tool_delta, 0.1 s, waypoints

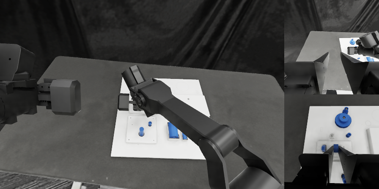R 19 500 348, 1 85 52, 100 0 -2, 9. L -198 263 223, 6 63 77, 100 -1 -7, 30. Camera 547, 2 78 62, 100 -2 0

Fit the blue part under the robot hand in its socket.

R499500503501500500494 L500500501500500500499
